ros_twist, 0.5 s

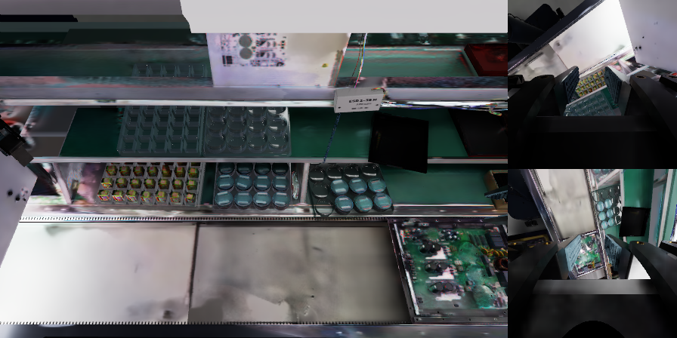R 303 -484 502, 30 1 -95, 93 -22 29, 37. L 414 398 504, 0 1 -100, 49 87 1, 39. Camera 58 -63 1016, 53 0 -85, 0 -100 0

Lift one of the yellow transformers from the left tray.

right_twist: {linear: {x: 0.000, y: 0.000, z: 0.000}, angular: {x: 0.00, y: 0.00, z: 0.00}}
right_gripper: {position: 0.039}
left_twist: {linear: {x: 0.131, y: -0.035, z: -0.154}, angular: {x: 0.16, y: -0.15, z: 0.36}}
left_gripper: {position: 0.042}
